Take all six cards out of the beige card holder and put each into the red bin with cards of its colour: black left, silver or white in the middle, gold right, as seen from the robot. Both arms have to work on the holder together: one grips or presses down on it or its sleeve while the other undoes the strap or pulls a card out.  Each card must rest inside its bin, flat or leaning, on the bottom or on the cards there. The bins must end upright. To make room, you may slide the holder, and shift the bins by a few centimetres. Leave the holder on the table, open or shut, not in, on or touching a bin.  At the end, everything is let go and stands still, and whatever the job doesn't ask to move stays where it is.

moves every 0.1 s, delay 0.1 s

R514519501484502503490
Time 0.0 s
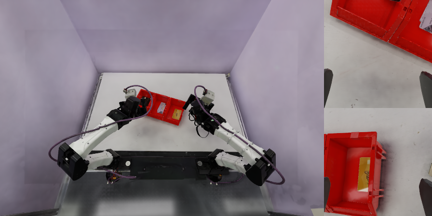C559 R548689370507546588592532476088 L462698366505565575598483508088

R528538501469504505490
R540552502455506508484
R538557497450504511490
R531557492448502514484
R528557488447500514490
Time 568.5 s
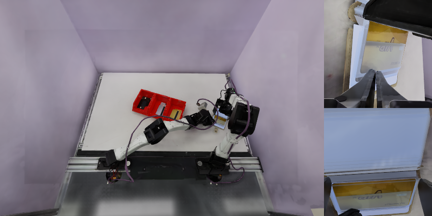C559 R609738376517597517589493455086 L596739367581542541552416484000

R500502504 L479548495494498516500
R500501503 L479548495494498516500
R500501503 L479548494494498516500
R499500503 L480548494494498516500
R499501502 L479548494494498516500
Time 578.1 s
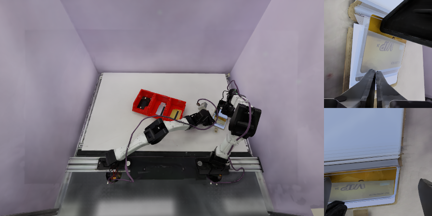C559 R612736372519597513588489453086 L596739367581542541552416484000

R496496515506500500500 L479548495494498516500
R497496516506500499500 L479548495494498516500
R498496515506500499500 L480548495494498516500
R498496515506500499500 L480548495494498516500
R498496515506500499500 L480548495494498516500
R499496515506500499500 L480547495494498515500
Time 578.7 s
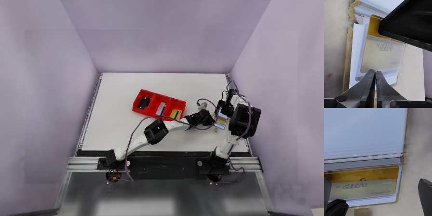C559 R611736372519597513588489454086 L596739367581542541552416484000

R501496514506500499500 L480547495494498515500
R502496512505501500500 L480548495494498515500
R502496509504501500500 L480548495494498516500
R501496506 L480548495494498516500
R502496505 L480548495494498516500
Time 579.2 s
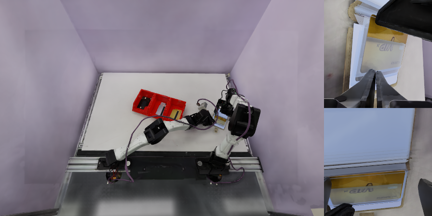C559 R611736374519597517588490454086 L596739367581542541552416484000

R502497503 L480548495494498515500
R502497502 L480547495494498515500
R501498501 L480548495494498516500
L480548495494498516500
L479548495494498516500
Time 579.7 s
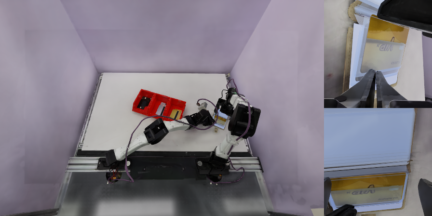C559 R611735375519596518588491453086 L596739367581542541552416484000

L480547495494498515500
L480547495494498515500
L480548495494498516500
R499501500499499500500 L480548495494498516500
R498501502499498500500 L480548495494498516500
R496501503498497500500 L480547495494498515500
R495502504498496500500 L480547495494498515500
R493504503497495500500 L480547495494498515500
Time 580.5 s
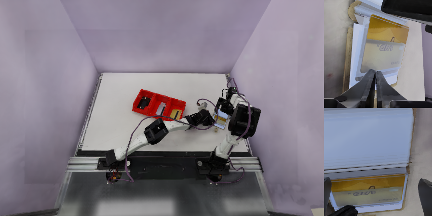C559 R611734377520596520588491453086 L596739367581542541552416484000

R491507501496495501500 L480548495494498516500
R492510499495495501500 L480548495494498516500
R493512497495496501500 L480548495494498516500
R494513495494496501500 L480548495494498515500
R494514494494497501500 L480547495494498515500
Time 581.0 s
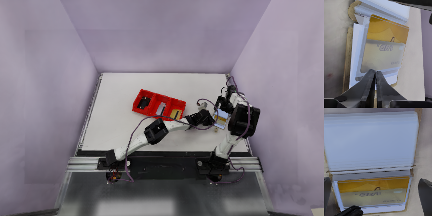C559 R610733379520595522589492455086 L596739367581542541552416484000

R495514494494497501500 L479548495494498516500
R495514494494497501500 L479548495494498516500
R495514494494497501500 L479548495494498516500
R495514494494497501500 L480548495494498516500
R496513494494497501500 L480548495494498516500
R497509495496498501500 L480548495494498516500
R499504496 L480547495494498515500
R499500497 L480547495494498515500
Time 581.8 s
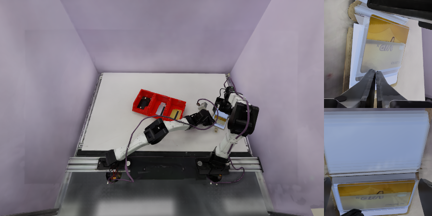C559 R609736378519596518590491457086 L596739367581542541552416484000

R500500498 L480547495494498515500
R500500498 L479548495494498516500
L480548495494498516500
L480548495494498516500
R500501498 L480548495494498516500
R500502498 L480547495494498515500
R501503498499500500500 L480547495494498515500
R501504497 L480548495494498515500
R501504497 L480548495494498516500
R501505497498501501500 L480548495494498516500
R501506497 L480548495494498516500
R501507497 L480547495494498515500
R501506497 L480547495494498515500
R501506498 L480547495494498515500
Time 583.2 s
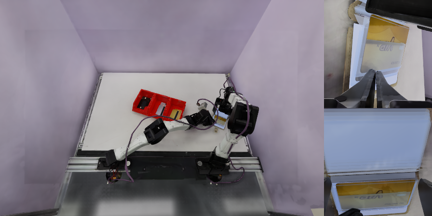C559 R609737378518597517590490458086 L596739367581542541552416484000

R501505498 L480548495494498516500
R501505498 L480548495494498516500
R501505498 L480548495494498516500
R501505498 L480547495494498515500
R500505498 L480547495494498515500
R500504498 L480547495494498516500
R500504498 L480548495494498516500
R500504498 L480548495494498516500
R500504497 L480547495494498515500
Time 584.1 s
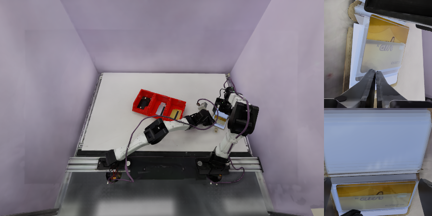C559 R609737378518597518590491458086 L596739367581542541552416484000

R500501497 L480547495494498515500
R500499497499500499500 L480547495494498515500
R500494496 L480548495494498516500
R500491496501500499500 L480548495494498516500
R502491496 L479548495494498516500
R502491497 L480547495494498515500
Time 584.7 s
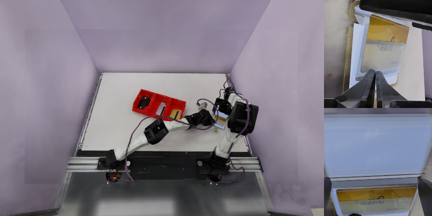C559 R609738378518597517590491458086 L596739367581543541552416484000

R502491497 L480547495494498515500
R501491497 L480548495494498516500
R501491497 L480548495494498516500
R501491497 L480548495494498516500
R501491497 L480547495494498515500
R501491497 L480547495494498515500
R501492497 L480547495494498515500
R501492497 L480548495494498516500
R500494498 L480547495494498516500
R500497500 L480548495494498516500
R501499504 L480547495494498515500
R502499506 L480547495494498515500
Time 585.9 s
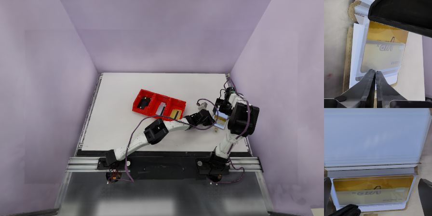C559 R609736376517597516590491458086 L596739367581543541552416484000

R502499506 L480547495494498515500
R502499506 L480548495494498516500
R502499506 L480548495494498516500
R502499506 L480548495494498516500
R502499505 L480547495494498515500
R502499505 L480547495494498515500
R502499504 L480547495494498515500
R501499503 L480548495494498516500
R501500502 L480548495494498516500
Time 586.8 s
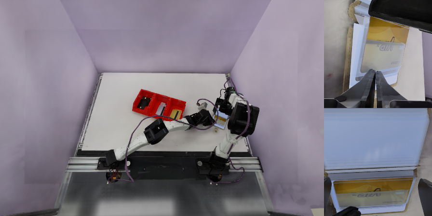C559 R609736377518597518590491458086 L596739367581543541552416484000

L480548495494498516500
L480548495494498515500
L480547495494498515500
L480547495494498515500
L480548495494498516500
R501500502 L480548495494498516500
L480548495494498516500
L480547495494498515500
R499503499 L480547495494498515500
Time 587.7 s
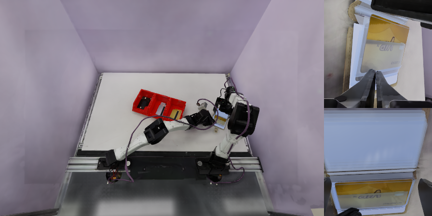C559 R610736378519596519590491458086 L596739367581543541552416484000

R499503498 L480547495494498515500
R499503498 L480548495494498516500
R499503498 L480548495494498516500
R499503498 L480548495494498516500
R499503498 L480547495494498515500
R500503498 L480547495494498515500
R500502499 L480547495494498515500
L480548495494498516500
L480548495494498516500
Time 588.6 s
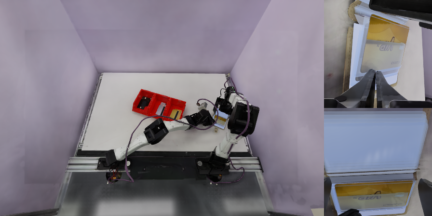C559 R610736378518597518590491458086 L596739367581543541552416484000

L480548495494498516500
L480547495494498515500
R499501499 L480547495494498515500
R499502499499500500500 L480547495494498515500
R499503499 L480548495494498516500
R500504498 L480548495494498516500
R501504498498500500500 L480548495494498516500
R501504498 L480547495494498515500
R500504498 L480547495494498515500
R500503499 L480547495494498515500
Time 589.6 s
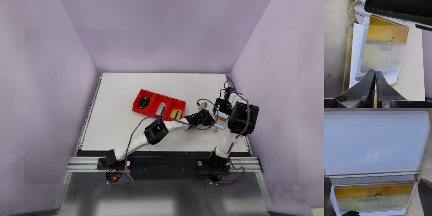C559 R609738378518597517590491458086 L596739367581543541552416484000

L480548495494498516500
L480548495494498516500
L480548495494498516500
L480547495494498515500
L480547495494498515500
L480547495494498515500
L480548495494498516500
L480548495494498516500
L480548495494498516500
R499501499499500501500 L480547495494498515500
R499501498 L480547495494498515500
R498502497 L480547495494498515500
R498501498 L480548495494498516500
R498501498 L480548495494498516500
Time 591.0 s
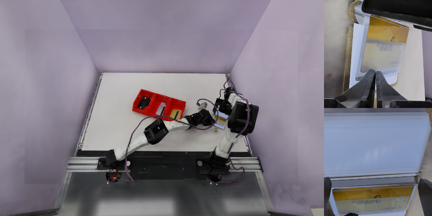C559 R610738378518597516590490458086 L596739367581543541552416484000

R498501498 L480548495494498516500
R498500498 L480547495494498515500
R498501498 L480547495494498515500
R499501498 L480547495494498515500
R499500498 L480548495494498516500
R498500498 L480548495494498516500
R498500498 L480548495494498516500
R498501498 L480547495494498515500
R499500498 L480547495494498515500
R499500498 L480547495494498515500
R498500498 L480548495494498516500
R499500498 L480548495494498516500
L480548495494498516500
L480547495494498515500
R499500498500501500500 L480547495494498515500
R499500498 L480547495494498515500
R499500498500502500500 L480548495494498516500
R500500497500503500500 L480548495494498516500
R500500497500504500500 L480548495494498516500
R500500497500504500500 L480547495494498515500
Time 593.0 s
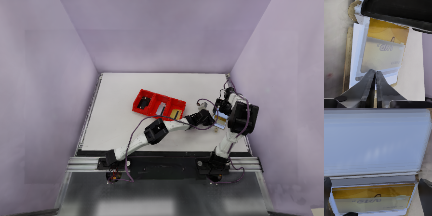C559 R609739377518597515590490457086 L596739367581543541552416484000

R500499497 L480547495494498515500
R502499497 L480547495494498515500
R502499497 L480548495494498516500
R503499497 L480548495494498516500
R503499497 L480548495494498516500
R503499497 L480547495494498515500
R503499496 L480547495494498515500
R503499496 L480547495494498515500
R503499496 L480548495494498516500
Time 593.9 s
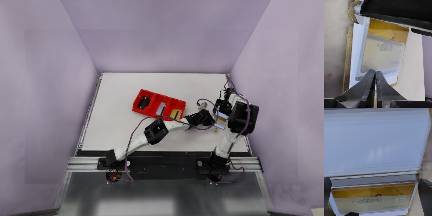C559 R609739377518597515589491455086 L596739367581543541552416484000

R503499497 L480548495494498516500
R503499497 L480547495494498516500
R503499497 L480547495494498515500
R503499497 L480547495494498515500
R503499497 L480547495494498515500
R502499497 L480548495494498516500
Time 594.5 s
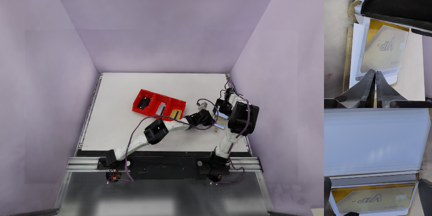C559 R609739376517597516589492455086 L596739367581543541552416484000

R502499497 L480548495494498516500
R502499497 L480548495494498516500
R502499498 L480547495494498515500
R502499498499501500500 L480547495494498515500
R502498498 L480547495494498515500
R502498499500501501500 L480548495494498516500
R501498500 L480548495494498516500
R501497500501501502500 L480548495494498516500
R500497500 L480547495494498515500
R499497501 L480547495494498515500
R499497501502500502500 L480547495494498515500
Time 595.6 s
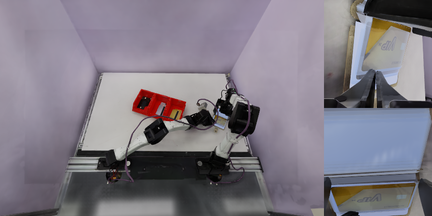C559 R610739376516597516588493453087 L596740366581543541552416484000

R498497502 L481545495494498515500
R498497502502499502500 L481545495494498515500
R497497502502499502500 L481545495494498515500
R497497503 L481545495494498515500
R497497503 L481544495494498514500
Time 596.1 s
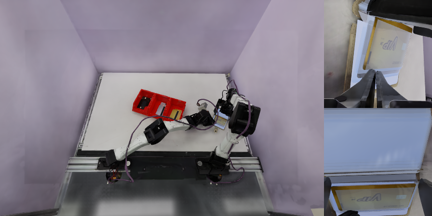C559 R610738376515598516588495452087 L596740366581543541552416484000

R497497503 L481544496495498515500
R498497502 L481545496494498515500
R498498502 L481544495494498515500
R500500503 L481545495494498515500
R500500504 L481544495495498514500
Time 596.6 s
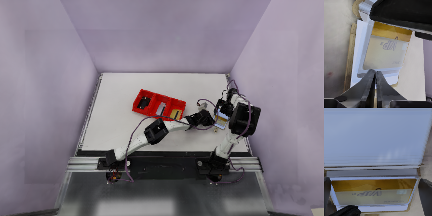C559 R610738375513598516588496453087 L596740366581543541552416484000

R501501503 L481544495494498514500
R501501503 L481545495494498515500
R501501503 L481545495494498515500
R502501503 L481544495494498515500
R502501503 L481544496494498515500
R502501503 L481545496494498515500
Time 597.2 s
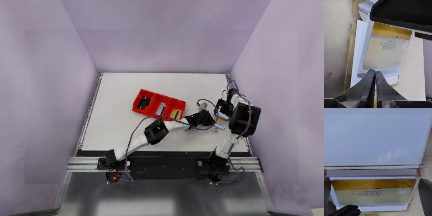C559 R610738375513598516588496453087 L596740366581543541552416484000

R502500503 L481544495494498515500
R502500503 L481544495494498515500
R503500503 L481544495494498515500
R503500502 L481544495494498515500
R503500502 L481545495494498515500
R503500502 L481545495494498515500
R502500501 L481544495494498515500
R502500501 L481545495494498515500
